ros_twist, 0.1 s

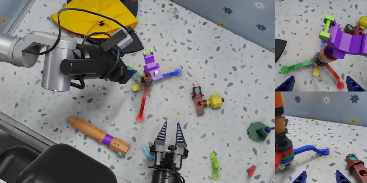R 341 -148 148, 92 36 -18, 37 -93 0, 37. L 416 55 312, 48 -38 -79, -43 -89 17, 65. Camera 191 -101 1317, 16 9 -98, 48 -87 0

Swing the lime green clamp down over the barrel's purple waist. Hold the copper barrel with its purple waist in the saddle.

right_twist: {linear: {x: -0.047, y: -0.120, z: -0.034}, angular: {x: -0.07, y: 0.18, z: 0.12}}
right_gripper: {position: 0.036}
left_twist: {linear: {x: 0.018, y: 0.028, z: -0.020}, angular: {x: -0.14, y: 0.24, z: 0.29}}
left_gripper: {position: 0.066}
